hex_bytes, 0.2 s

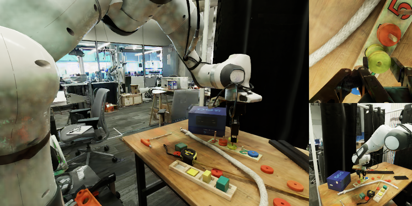R 333 295 617, -1 100 0, 43 1 90, 36. Camera 355, -1 21 98, 100 3 0

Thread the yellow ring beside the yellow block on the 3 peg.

7FF7FF821800800800FFD
